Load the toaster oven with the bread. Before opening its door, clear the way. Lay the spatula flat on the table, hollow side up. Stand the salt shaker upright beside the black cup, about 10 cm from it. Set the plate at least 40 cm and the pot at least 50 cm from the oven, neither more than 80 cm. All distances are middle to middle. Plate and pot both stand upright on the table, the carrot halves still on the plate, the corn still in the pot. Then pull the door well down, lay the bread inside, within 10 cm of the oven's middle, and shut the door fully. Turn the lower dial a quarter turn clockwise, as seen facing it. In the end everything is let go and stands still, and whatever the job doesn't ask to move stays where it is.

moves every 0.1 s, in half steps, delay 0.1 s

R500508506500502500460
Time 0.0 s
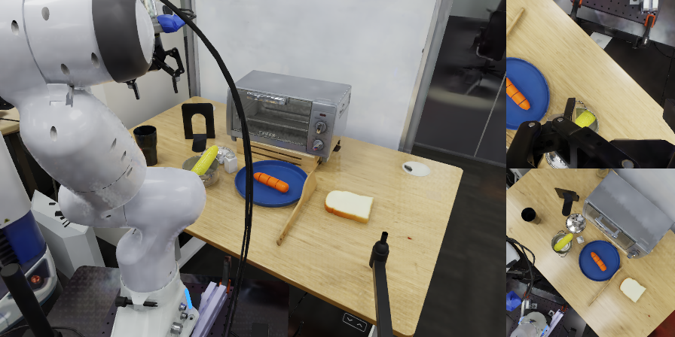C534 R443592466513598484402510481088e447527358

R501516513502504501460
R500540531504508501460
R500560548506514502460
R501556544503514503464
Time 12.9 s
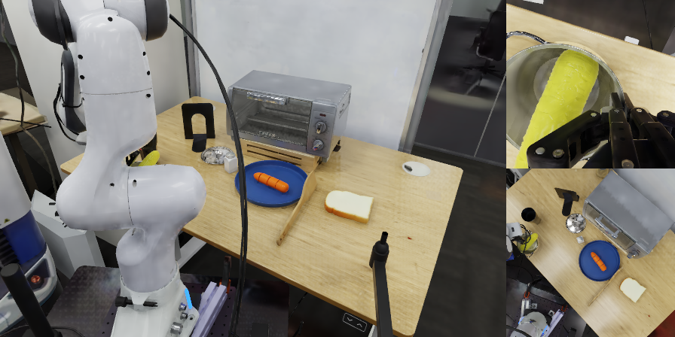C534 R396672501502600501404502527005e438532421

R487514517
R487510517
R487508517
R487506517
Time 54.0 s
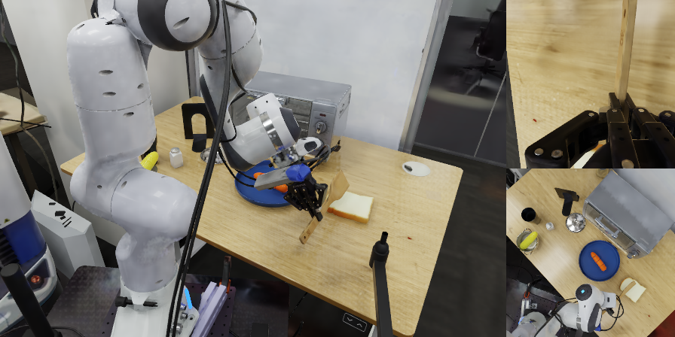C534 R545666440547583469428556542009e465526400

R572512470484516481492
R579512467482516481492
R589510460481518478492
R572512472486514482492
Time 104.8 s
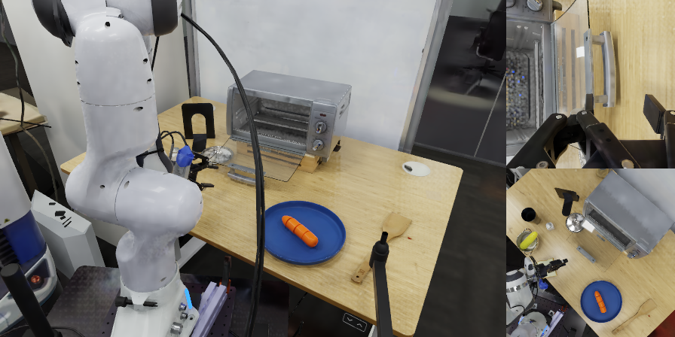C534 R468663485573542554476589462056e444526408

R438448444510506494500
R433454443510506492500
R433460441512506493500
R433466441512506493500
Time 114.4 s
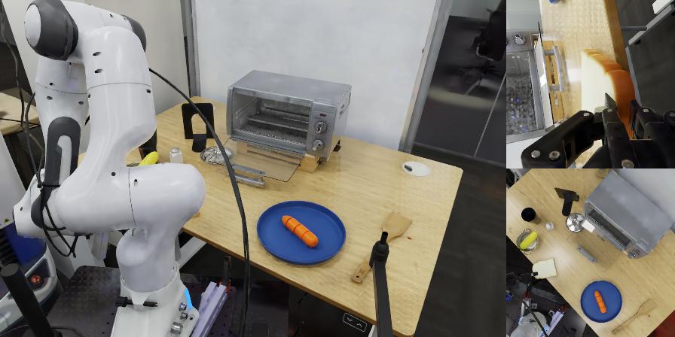C534 R431680457583534545470594484016e423547437

R501464498
R506442502
R513428506
R529410514
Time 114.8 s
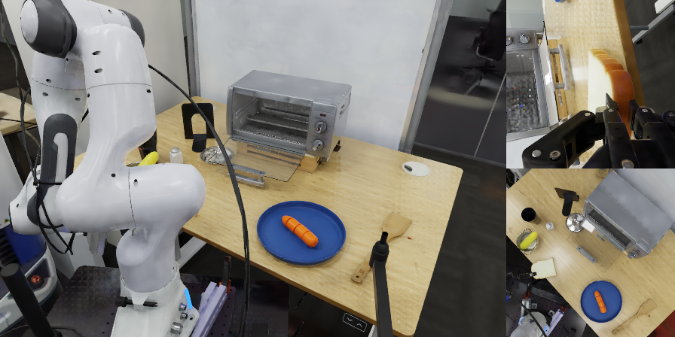C534 R430676457583533546471594484014e424543432

R544398520500500500487
R565394536500498500488
R578394550502494501488
R581408559502490501488
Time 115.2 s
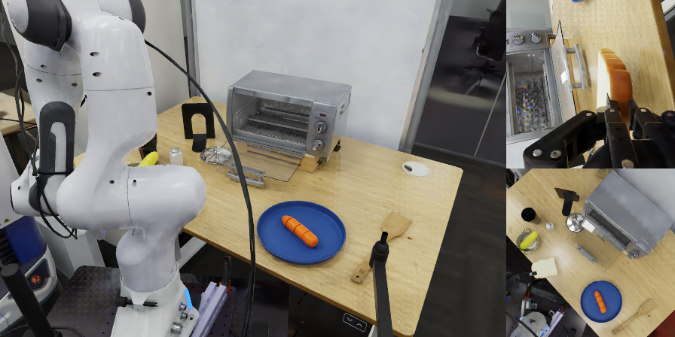C534 R436662462582535545470594482012e430532415

R580422565502488501490
R575434568502484499490
R572448571501484498490
R572456571500484500490
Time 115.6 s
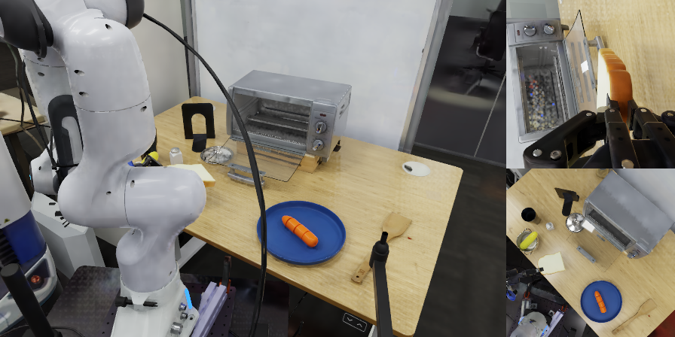C534 R445654470579535550470594481012e435525399

R570462573500484500490
R554472554500490500490
R552472553500490500490
R552472560498488501490
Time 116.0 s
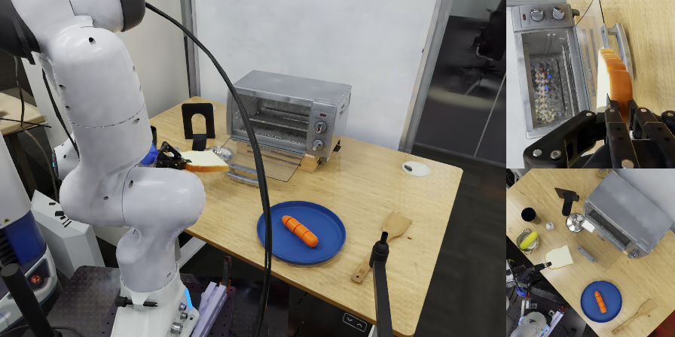C534 R454649480576535555472594480012e437523390

R560470570498486501490
R552476553498490501490
R554476554500490500490
R552476562500488500490
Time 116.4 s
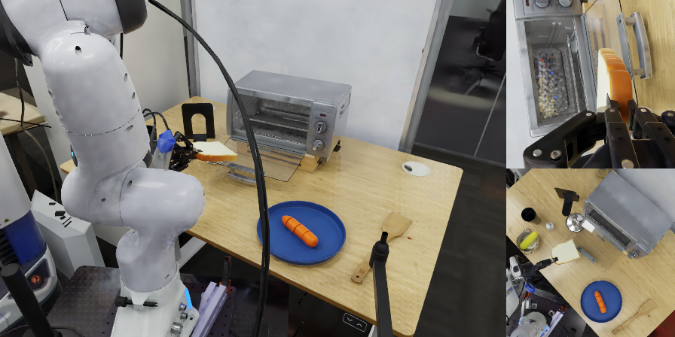C534 R461645488572536559472593477012e439523387

R559474572499488502490
R548482559498492501490
R554486562
R557490567498494501490
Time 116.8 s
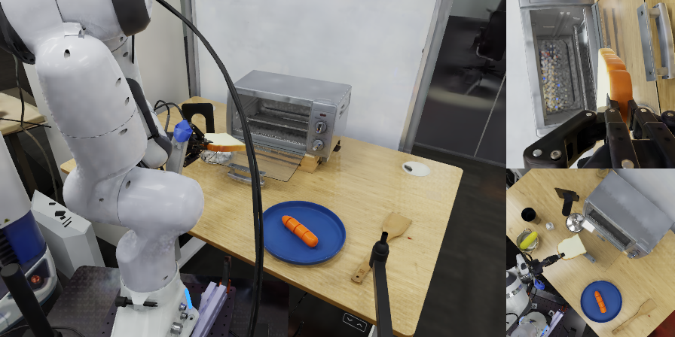C534 R469641496568536564474593476012e440523387

R566494578498494501490
R556502563
R559512566
R560516570
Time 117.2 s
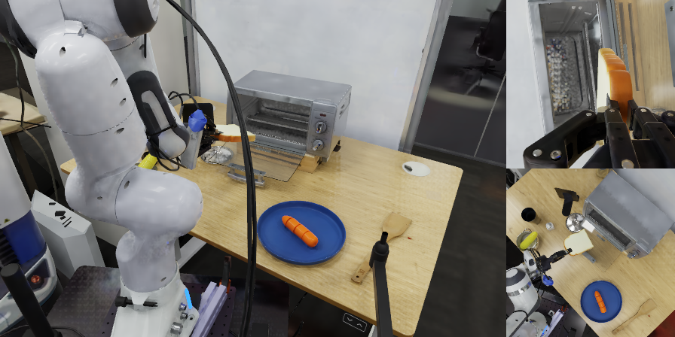C534 R476638503567535565475594476012e442523390

R569518581
R558520567
R562524569
R565524573
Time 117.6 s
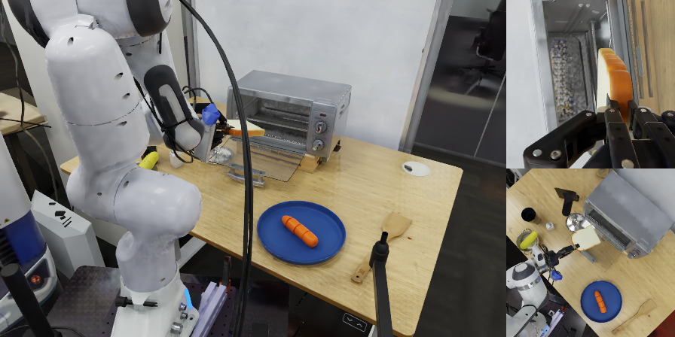C534 R484638512567535565475594475012e446524397

R576522580
R563522567
R566524570
R567526574
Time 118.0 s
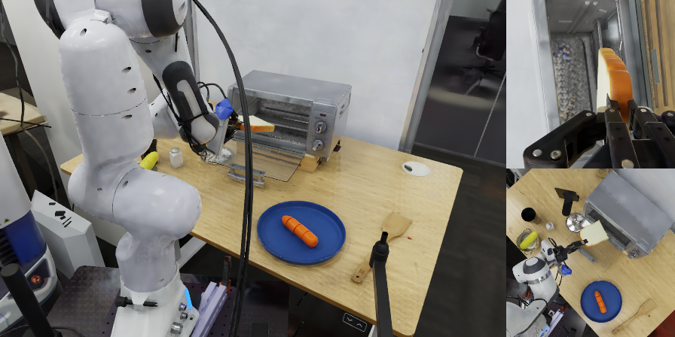C534 R491638519567535565475594475012e450525403

R569526576
R575530582
R579536585
R565536573
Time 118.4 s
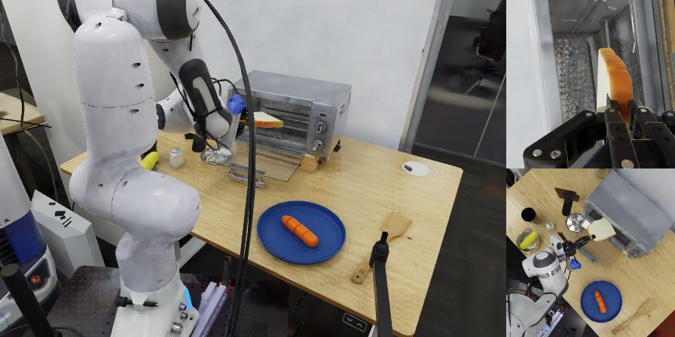C534 R499638528567535565475594475012e455527410

R567540576
R568542578
R557536565
R558538563
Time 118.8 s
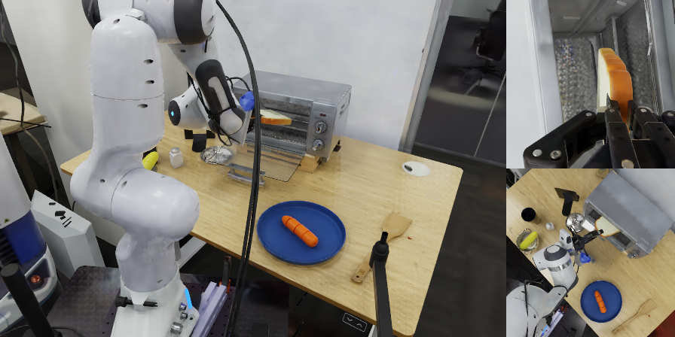C534 R507640536567536565474593475012e460531418

R554540560
R549538555
R547538550
R542538544
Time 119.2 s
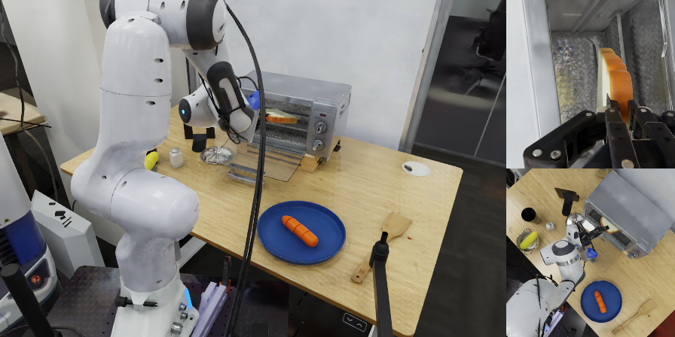C534 R512642543567536565474593475012e464534423

R537538539
R533534532
R532534529
R530532527
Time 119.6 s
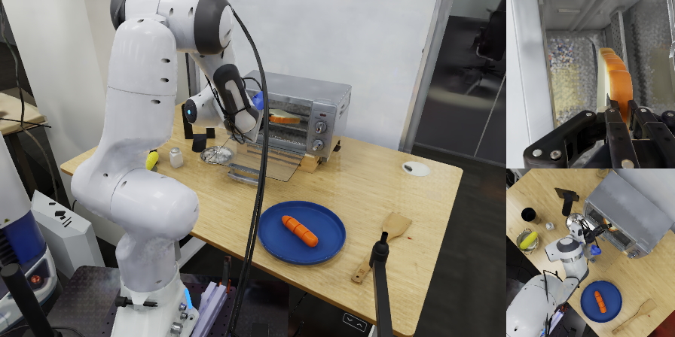C534 R515645547567536565474593475012e466537427

R531532525
R527530522
R526530519
R524528517
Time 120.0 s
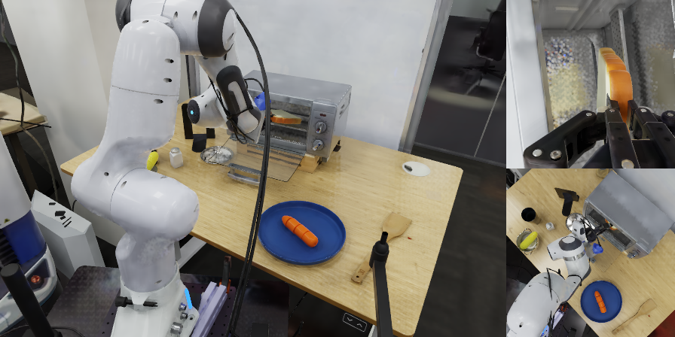C534 R516646549567536565474593475012e467538429

R523526514
R522524512
R522522512
R520522510
